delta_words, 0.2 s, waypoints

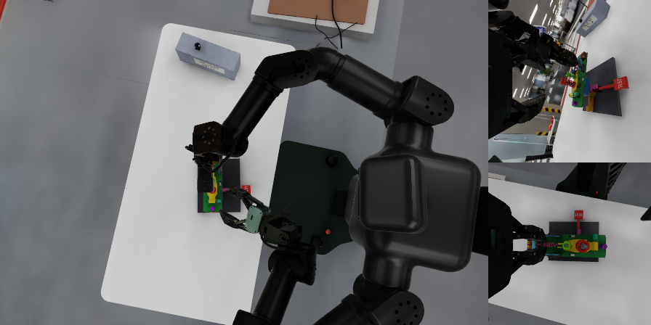R -111 1062 117, 1 100 -6, -100 0 -3, 12. L -66 956 -25, -81 46 36, -24 30 -92, 64. Camera 1193, 1 99 11, 100 -1 0

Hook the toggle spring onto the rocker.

R left 4 down 1 away 14 tipnear 1 cw 1 close 12 L right 0 tipaway 0 open 1
